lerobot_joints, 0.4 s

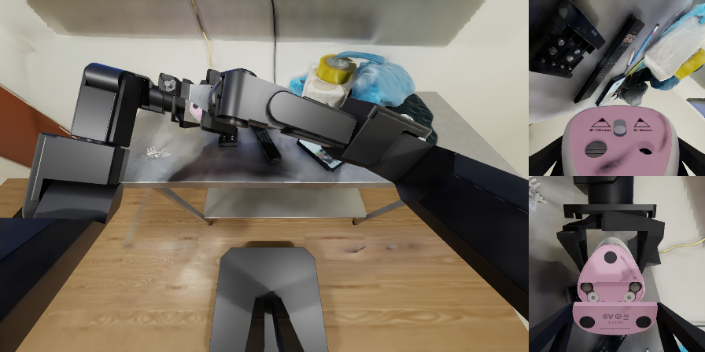R joints -61 6 71 -104 -20 2 71, 549 150 193, 66 53 -53, 71 -23 66, 70. L joints 44 -32 -18 84 117 77 -68, 613 194 131, 15 -87 -46, 72 -22 66, 76. Torso joints 40. Base. Camera 220 25 423, 50 0 -87, 0 -100 0
{"right_j1.pos": -61.4, "right_j2.pos": 6.1, "right_j3.pos": 70.9, "right_j4.pos": -104.0, "right_j5.pos": -20.4, "right_j6.pos": 2.1, "right_j7.pos": 70.6, "right_grip.pos": 70, "left_j1.pos": 44.0, "left_j2.pos": -31.9, "left_j3.pos": -17.6, "left_j4.pos": 84.1, "left_j5.pos": 117.5, "left_j6.pos": 77.0, "left_j7.pos": -67.6, "left_grip.pos": 76, "t1.pos": 40.0, "forward.pos": 0.0, "left.pos": 0.0, "turn_left.pos": 0.0}

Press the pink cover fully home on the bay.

{"right_j1.pos": -61.4, "right_j2.pos": 6.1, "right_j3.pos": 71.0, "right_j4.pos": -103.2, "right_j5.pos": -20.4, "right_j6.pos": 2.1, "right_j7.pos": 70.1, "right_grip.pos": 65, "left_j1.pos": 44.0, "left_j2.pos": -31.9, "left_j3.pos": -17.8, "left_j4.pos": 84.1, "left_j5.pos": 117.4, "left_j6.pos": 77.0, "left_j7.pos": -67.6, "left_grip.pos": 55, "t1.pos": 40.0, "forward.pos": 0.0, "left.pos": 0.0, "turn_left.pos": 0.0}
